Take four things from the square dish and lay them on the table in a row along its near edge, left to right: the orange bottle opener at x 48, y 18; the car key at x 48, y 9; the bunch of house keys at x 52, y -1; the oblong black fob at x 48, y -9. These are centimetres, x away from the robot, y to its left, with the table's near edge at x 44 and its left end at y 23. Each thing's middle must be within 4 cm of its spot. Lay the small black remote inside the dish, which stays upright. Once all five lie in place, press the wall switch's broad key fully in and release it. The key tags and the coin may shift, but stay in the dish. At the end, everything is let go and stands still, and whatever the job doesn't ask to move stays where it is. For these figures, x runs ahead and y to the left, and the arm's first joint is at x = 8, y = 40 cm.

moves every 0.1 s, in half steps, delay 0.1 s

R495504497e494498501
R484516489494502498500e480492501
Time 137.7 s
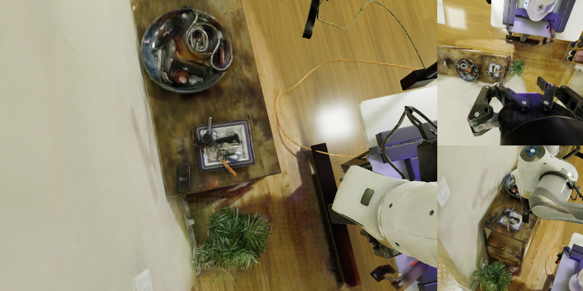C580 R562675250499600510532509406088e681608256

R467534474486506495500e456484504
R445556460476512493500e426476505
R423580449468518490500e395468505
R403600443466526486500e364466501
R390620441464534482500e335470496
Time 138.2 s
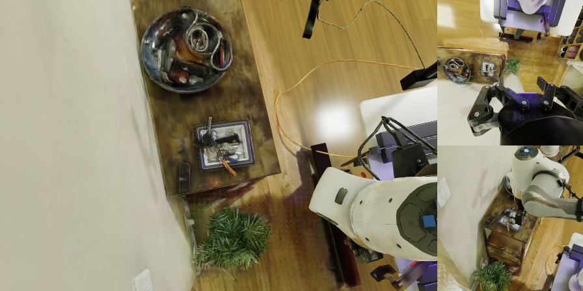C580 R556683244502600498528498404088e673606256

R378638445465544481500e312478487
R368658455468552480500e295490477
R364676474476558479500e284508468
R367694498485564480500e279528457
R375710523494570481500e282548446
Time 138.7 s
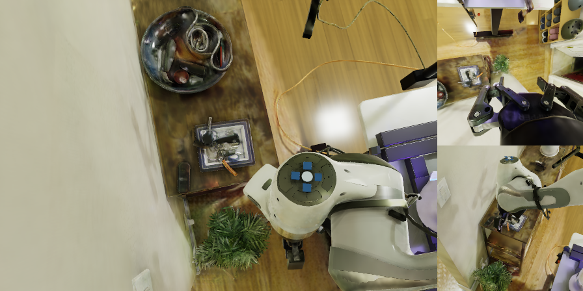C580 R537711236508596475499475403088e643603253

R387720548503572482500e291568441
R401722577513572485500e304584432
R416716600522570489500e320598427
R433702619529566493500e341608424
R447682629532560496500e361612426
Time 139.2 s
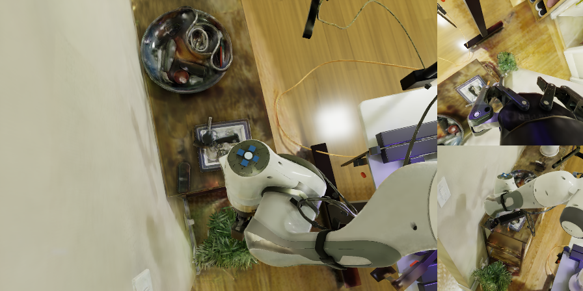C580 R522752247506596474456479413088e609614244

R461656634536554498500e384612432
R469628629536546501500e405606437
R474600616535538502500e425594446
R477572593529530503500e446578455
R479544566520520502500e464556468
